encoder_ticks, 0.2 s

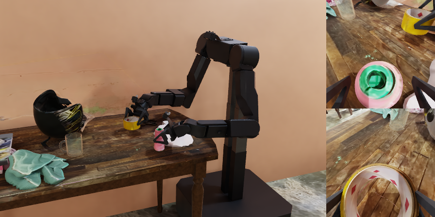R joints -24 1 19 -79 -12 17 43, 552 -11 81, 70 49 -52, 58 -82 1, 90. L joints 9 -23 -2 88 30 -37 -36, 470 207 72, 69 -56 -46, -63 -78 2, 98. Camera 983 1690 794, -32 -88 -34, -94 34 0
1776,2064,2263,1148,1915,2236,2535,90,2150,1784,2026,3055,2391,1624,1634,98

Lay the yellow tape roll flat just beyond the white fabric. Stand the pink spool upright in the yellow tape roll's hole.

1776,2064,2263,1148,1915,2236,2535,49,2155,1784,2027,3056,2392,1624,1632,55
